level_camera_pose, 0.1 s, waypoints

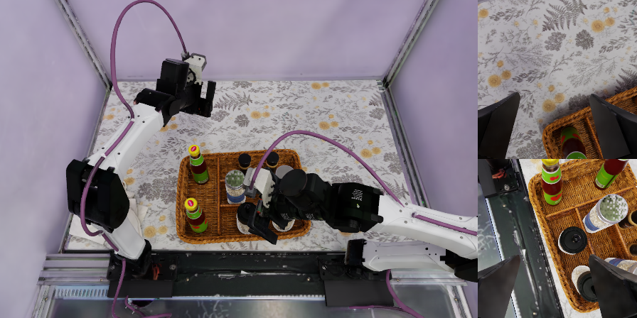R 26 706 267, -77 59 24, 29 -1 96, 85. L -143 718 622, 26 63 73, 94 0 -33, 85. Camera 953, -2 86 51, 100 2 0
R507676317423559524529499596085 L464679405526563573594500467085

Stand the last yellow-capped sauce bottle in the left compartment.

R513678314427564523529500596085 L464679406526564572594500466085
